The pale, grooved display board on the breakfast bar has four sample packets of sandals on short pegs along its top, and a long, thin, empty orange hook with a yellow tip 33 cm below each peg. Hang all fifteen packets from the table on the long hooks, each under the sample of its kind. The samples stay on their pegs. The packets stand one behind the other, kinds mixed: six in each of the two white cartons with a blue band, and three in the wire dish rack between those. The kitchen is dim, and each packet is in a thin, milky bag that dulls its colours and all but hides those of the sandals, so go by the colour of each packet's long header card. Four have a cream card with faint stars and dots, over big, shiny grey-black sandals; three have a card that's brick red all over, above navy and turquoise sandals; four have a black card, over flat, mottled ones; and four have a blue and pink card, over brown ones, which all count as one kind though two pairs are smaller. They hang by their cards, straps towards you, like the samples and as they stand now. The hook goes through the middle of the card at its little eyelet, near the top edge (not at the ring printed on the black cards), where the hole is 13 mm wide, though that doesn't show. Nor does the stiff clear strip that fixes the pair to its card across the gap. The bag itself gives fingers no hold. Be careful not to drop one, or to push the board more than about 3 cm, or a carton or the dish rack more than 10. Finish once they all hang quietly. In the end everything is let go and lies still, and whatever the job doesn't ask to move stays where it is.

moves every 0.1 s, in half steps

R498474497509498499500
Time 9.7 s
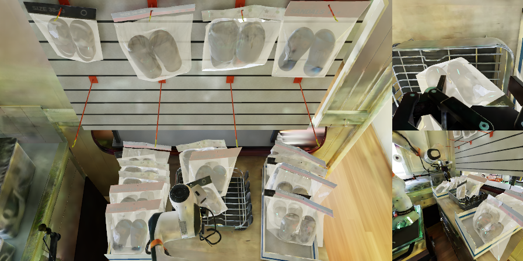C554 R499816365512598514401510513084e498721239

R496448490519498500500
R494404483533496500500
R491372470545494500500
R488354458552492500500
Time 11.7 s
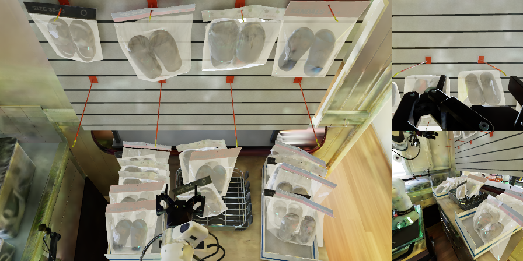C554 R491713355502517598400497502084e498750189

R499350503550496493500
R503394508533498493500
R507438512517500494500
R508470514507502493500
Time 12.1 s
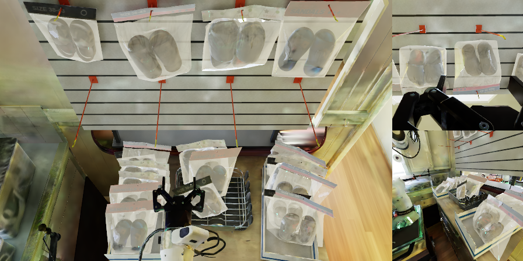C554 R490699355500501600400497500084e498748191

R509482511503502493500
R510486508503502493500
R510486508503502493500
R509490506
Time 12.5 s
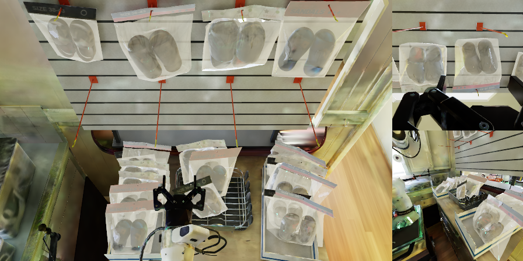C554 R491698355500499600400499500084e498748191

R506494506
R502496503
hold
hold
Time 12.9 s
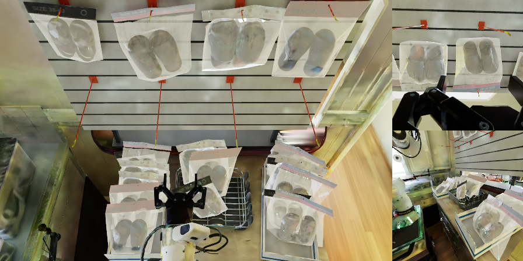C554 R491697356501499600400500501084e497747192

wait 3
R506510506497502502500e497498502
R525532522486508508500e485492510
R555566546472516520500e469480522
R586606569456524532500e452466540
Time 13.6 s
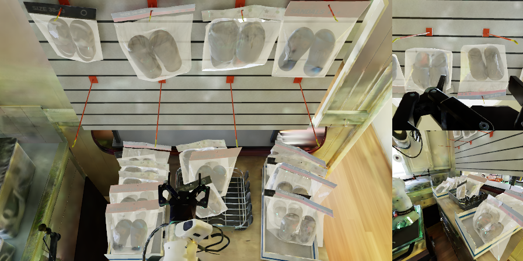C554 R496703360505506600400498505084e495745194

R609642580443532548500e436454559
R619672581433538559500e427444579
R619694570426542567500e424438597
R608708553424542578500e431436612
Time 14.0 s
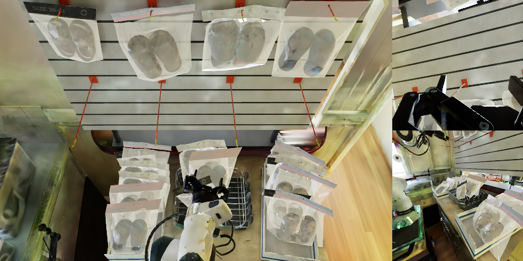C554 R517730370517543589407477529084e486738204

R591712533425542584500e441438621
R566704515429540589500e455440627
R537684503435538592500e471446627
R511656495443534590500e485454620
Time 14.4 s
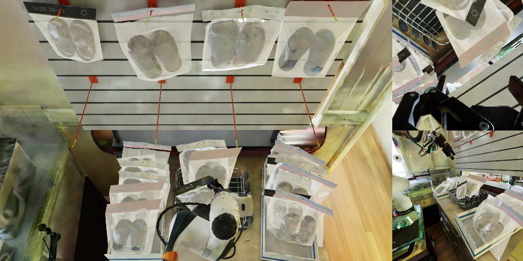C554 R531762371507577564430458558084e479730221

R490622492451528585500e497462608
R476590492461522577500e503470592
R468558494471518563500e508478573
R466532498479512546500e506486551
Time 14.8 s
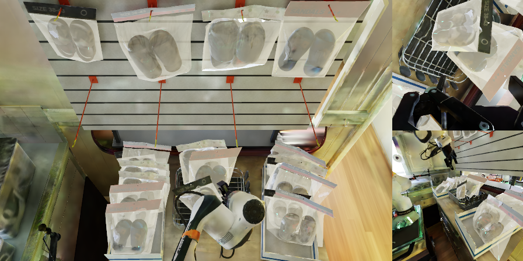C554 R532778369485586548453451573084e480725234

R465510501487508529500e501494528
R465498501493504519500
R465494501495504515500
R467492500496504512500
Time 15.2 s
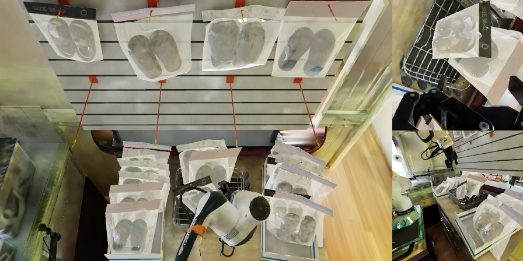C554 R532779369480587546457450575084e481724237

R468494499497502511500
R470496497496502509500
R477496498497502507500
R486498497
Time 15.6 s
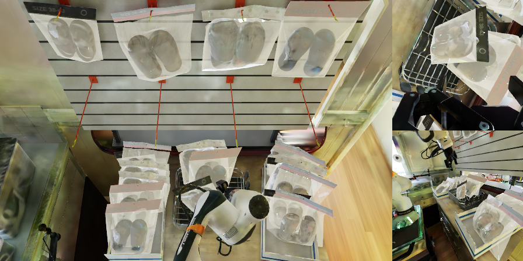C554 R529779370477586545460450576084e480724237

R493498497
R498498497
R500498496
R498498497
hold
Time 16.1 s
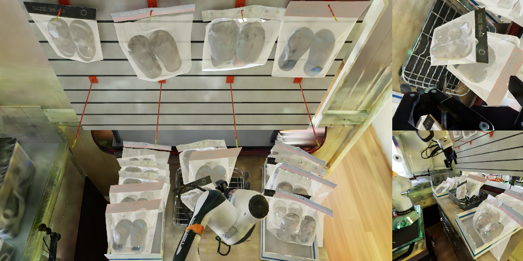C554 R528778370477586545460450577084e480724237

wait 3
R502504499
R502504499
R502504499
R500506507504498502500e510496501
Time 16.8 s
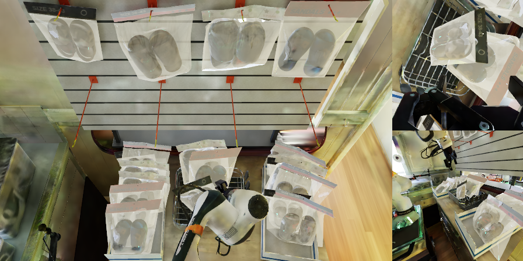C554 R528778369477586545460450577084e480724237

R497514530510488508500e535488511
R496530561520478513500e569478528
R498554595529470517500e606470552
R506588619533466519500e630468579
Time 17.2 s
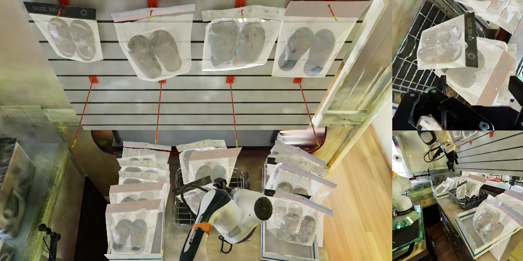C554 R526781376467580550458440568084e486723240

R511620627531470516500e637474606
R517640621525474510500e623484621
R517638603518480503500e598494618
R515608578512486497500e567500595
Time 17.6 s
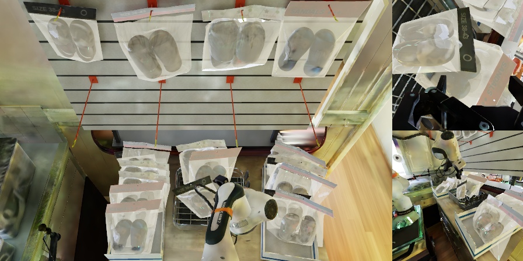C554 R526800390454570554457429556084e502720252

R513562555509492492500e539502563
R512524538507496493500
R509504525507496493500
R508498521506498494500
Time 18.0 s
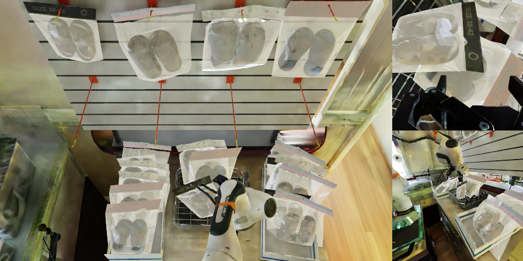C554 R527804394453570555456428554084e505720258

R508502516505498492500
R507506515505498492500
R506508513503498493500
R504508510
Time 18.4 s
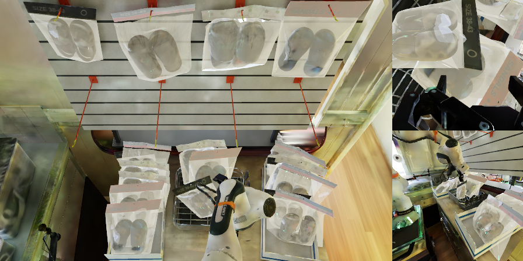C554 R527804395455570556454428552084e505720258

R504508507
R503504505
hold
hold
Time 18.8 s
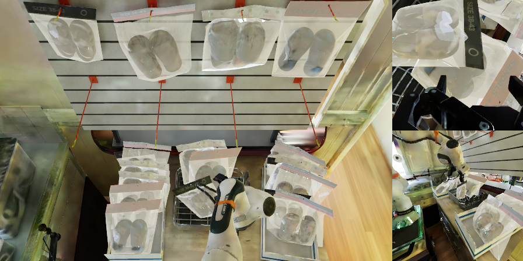C554 R528805396455570556453429552084e506720259

hold
hold
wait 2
R488510507500508496484
R477518517498516489484
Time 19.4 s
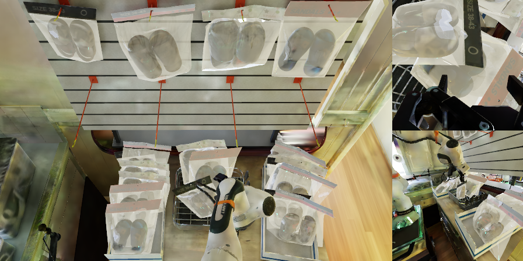C554 R528805397457570557452429552077e506720260

R458534531497526483487
R442546539494532483500
R444554539494528487500
R459556533496520493500
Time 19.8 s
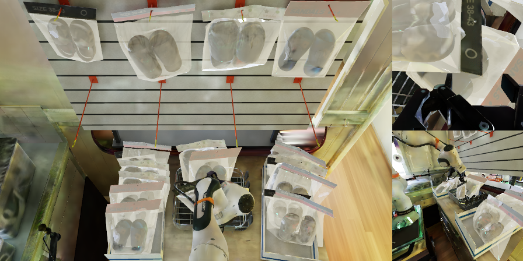C554 R520810404471574561452434558068e504720262

R482548523496514498500
R494542520496510500500
R497534521497508502500
R493524523499506503500
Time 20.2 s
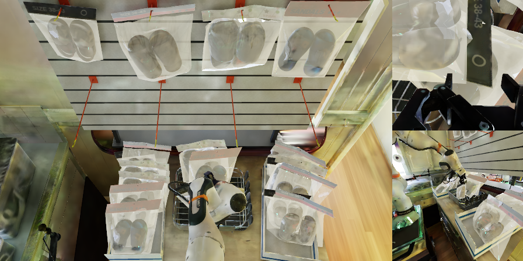C554 R519817406475576560453436561068e504721267

R489520524500504504500
R489514521
R493512519
R494512518
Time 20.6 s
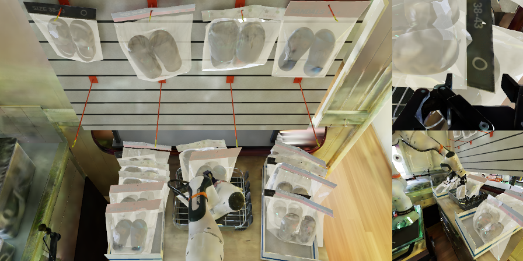C554 R518820409474576560454436562068e505722270

R493514516
R492516517
R492512514
R495506510
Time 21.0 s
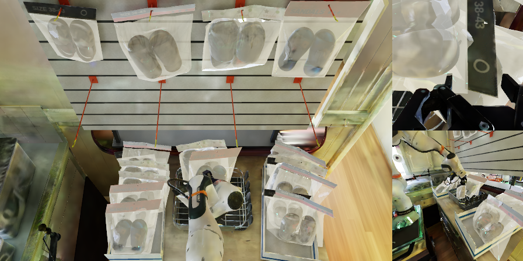C554 R517822410474576560454436562068e505722273

R495502508
R497500507
R496498505
R496500505
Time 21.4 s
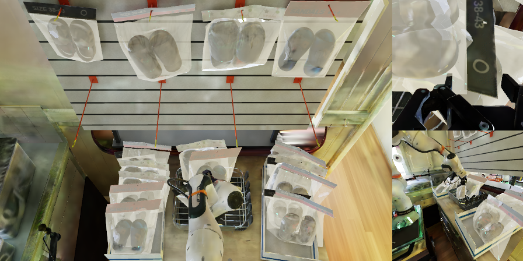C554 R517822411474576560455435561068e505722273

hold
hold
hold
hold
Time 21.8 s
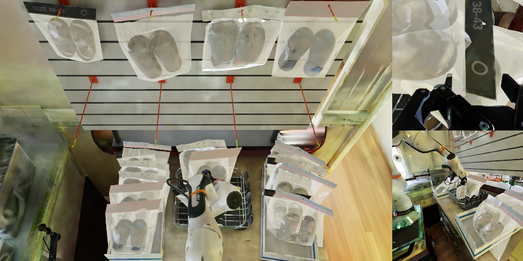C554 R517822411474575561455435561068e505722273

hold
hold
hold
hold
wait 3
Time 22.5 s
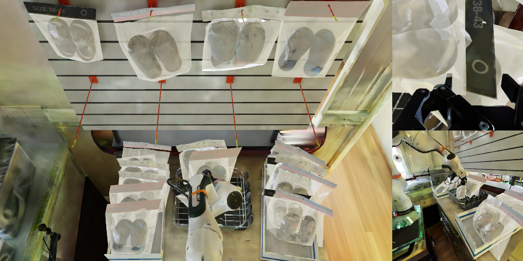C554 R517822411474575561455435561068e505722274

R499500498500500500460
R500500500500500500460
R500500500500500500460
R502500499500500500460
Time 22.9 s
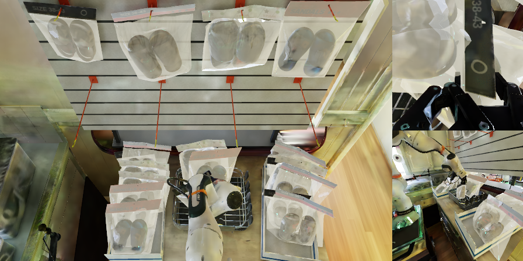C554 R517822411474575561455435561046e505722274

R501500497500500500460
R502502496498500501460
R501502497498500501460
R501502497498500501460
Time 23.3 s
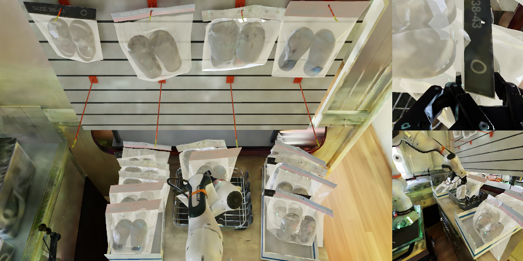C554 R517821411474575561455435561045e505722274

R501502497
R501502497
R501502497
R501502497
R501502497
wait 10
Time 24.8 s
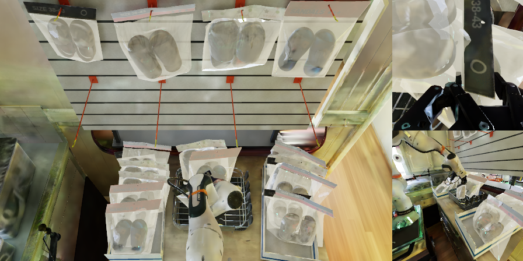C554 R517821411474575561455435561045e505722273

R500484496
R500468496
R498442489503502501490
R498416485506502501490
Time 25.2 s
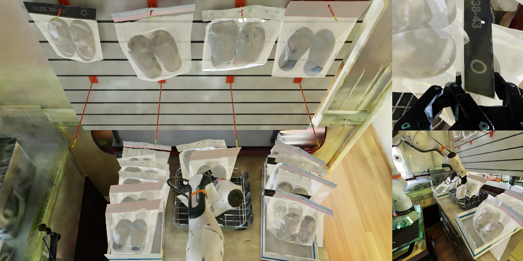C554 R518820411474576559455436562045e505722272

R496400472516504507490
R494392457524504511490
R492398434535506518490
R489404418544506522490
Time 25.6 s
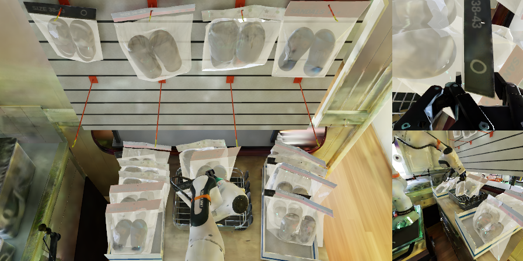C554 R519808406472568567463428558045e503720262

R488410406550508523490
R486412402553508524490
R485410401554508523490
R485410401556510522490
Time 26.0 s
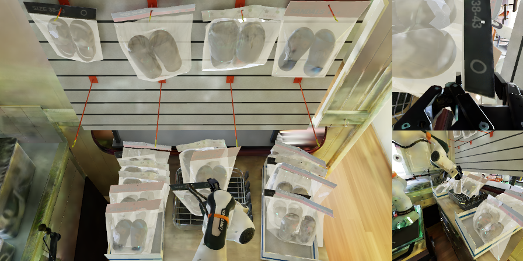C554 R519799395467547582477412541045e501720245

R487408400556510522490
R487410397556512522490
R488404401553514521490
R489400403550516520490
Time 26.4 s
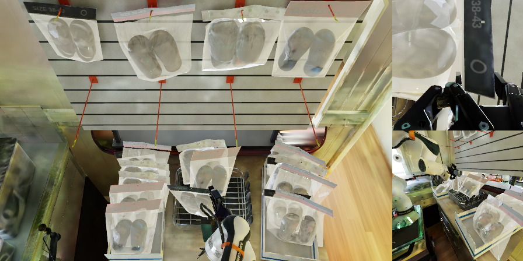C554 R519789382468522592492402521045e499724227

R490384412545520515490
R492372420540524511490
R492354430529532505490
R493346436522538501490
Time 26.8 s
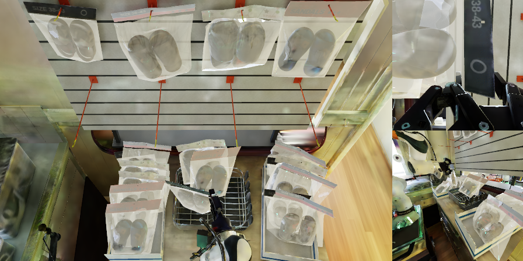C554 R518773373477505597500400505045e495732210

R482348445513534499490
R478350453509530499490e477562425
R465368463506516501490e512546443
R449388471502504503490
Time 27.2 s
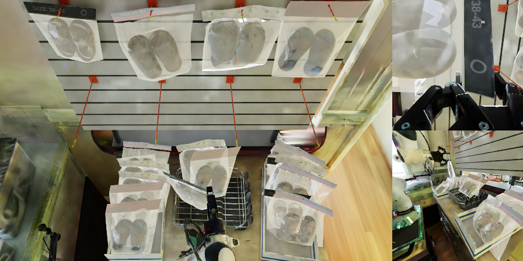C554 R514753367488500599499400500045e491741199

R425418478500484504490
R413440481499470503490
R438460487499476503490
R436468488500474504490
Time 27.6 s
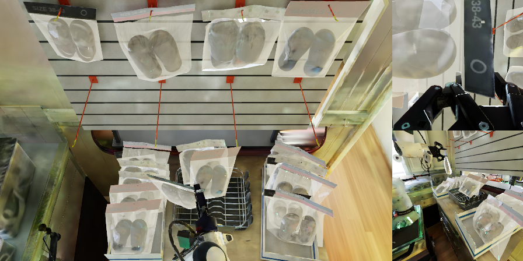C554 R502745366475500597499400500045e504743196

R430470490500470504490
R440472490499474503490
R429468492500474504490
R421464495503474505490
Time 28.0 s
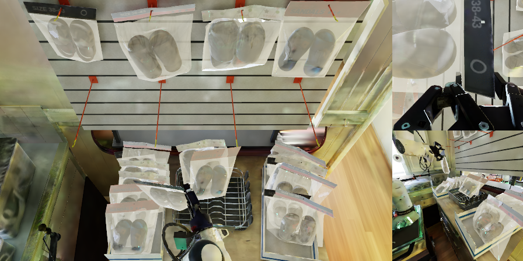C554 R492744365461502592499400502045e515743196

R427464496504478507490
R422462504504480507490
R419462510503480508490
R416462517503482508490
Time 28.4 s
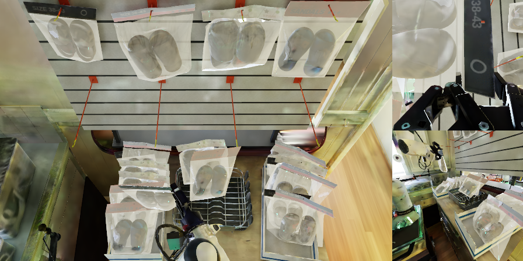C554 R480742364450499586501400500045e519743198

R409462524501486509490
R405462529501490509490
R402462533501492509490
R428468528503496505490
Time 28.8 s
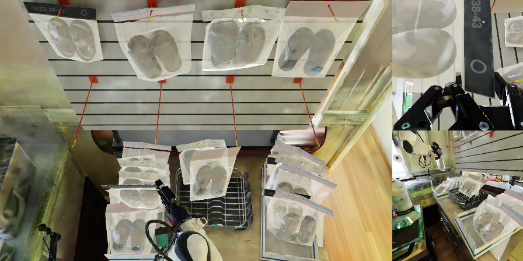C554 R467739366443498582506400501045e517738203

R430468532503496505490
R426466532506498506490
R415462534506498506490
R430466532505500504490
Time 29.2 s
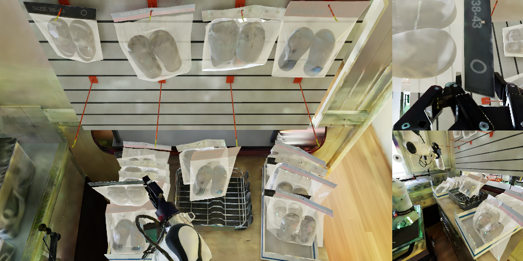C554 R456737369440496580508400502045e514734209

R428466536503500505490
R423464536504500507490
R413464538505498508490
R429468533506500506490
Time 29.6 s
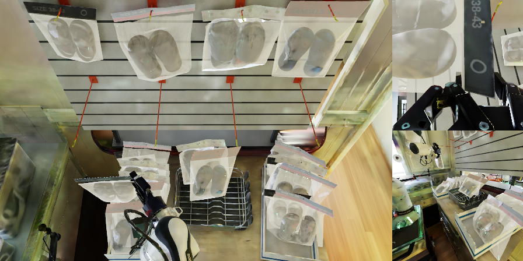C554 R444734372438494578512401502045e509730214

R428470536506500506490
R423468536504500507490
R416466536504498507490
R426468532503500505490
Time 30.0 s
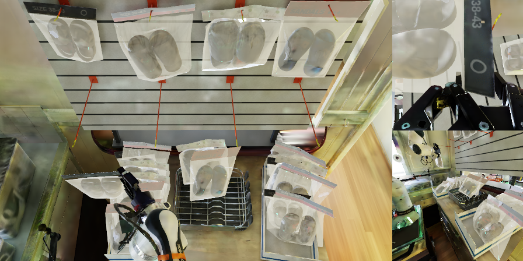C554 R433732375436492576515401502045e505727220

R432470531503500505490e461482543
R443472529503502505490
R448474526505502504490
R453476522505502504490
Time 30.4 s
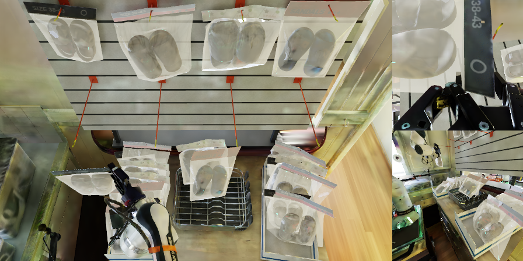C554 R425730378434491575516401502045e501725224

R460478518505502504490
R466478517505502504490
R469478515505502504490
R472480513
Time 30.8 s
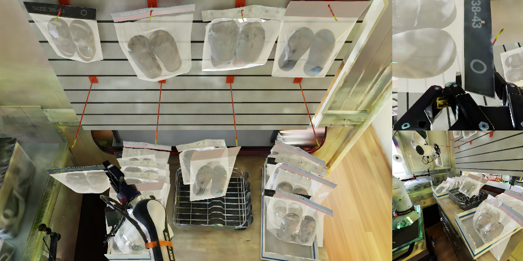C554 R421729380434490574517402502045e499724227

R471480511
R471480511502502503490
R475482509
R481484507e483498506
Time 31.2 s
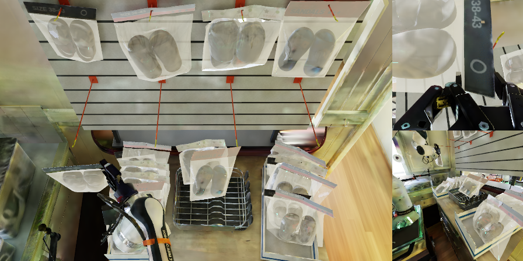C554 R419729381433489574518402502045e498723229

R487486506e483500503
R489486505
R489484502
R491484501501504506490
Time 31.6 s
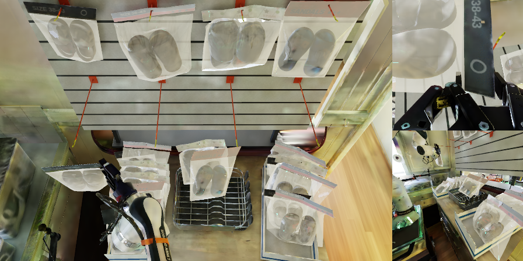C554 R418728381434489574518402501045e497723229

R491486501
R497492502
hold
hold
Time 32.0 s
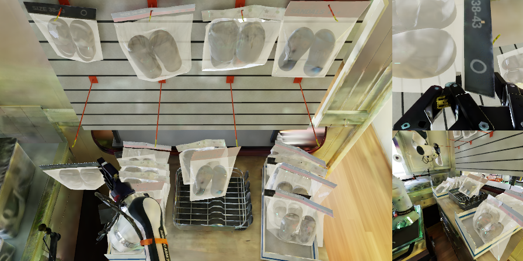C554 R417727381435487574520402500045e496723229

R501504502
R501504502
hold
hold
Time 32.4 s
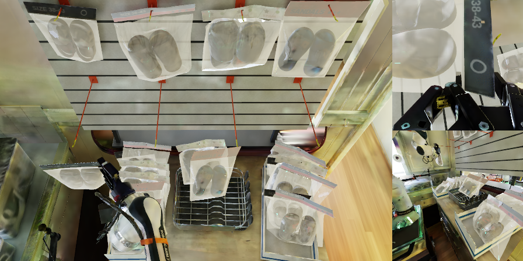C554 R417727381435487575520402500045e496723229

hold
hold
hold
hold
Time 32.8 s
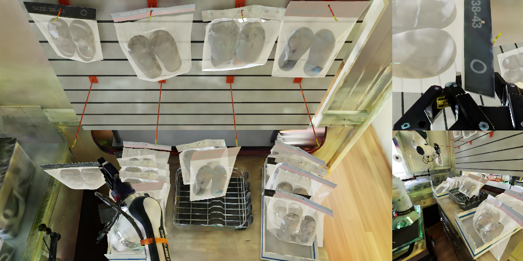C554 R418727381435487575520402500045e496723229

R503482508
R506466517
R509442530
R514428541
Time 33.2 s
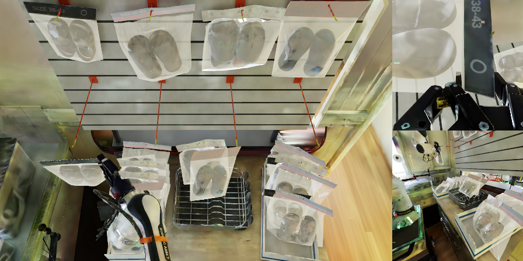C554 R418722383436486575519402498045e496723231

R508444540
R501464535
R493486526496496500490
R489494521494494499490
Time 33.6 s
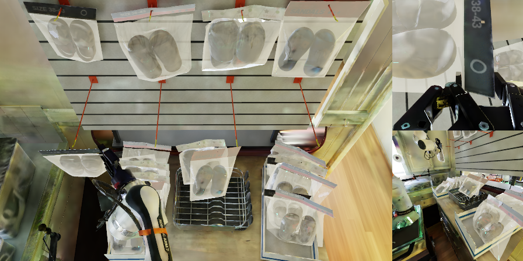C554 R419715388436486576519402498045e496722235

R490498514494494499490
R493498507496496500490
R494498501496496500490
R496500498
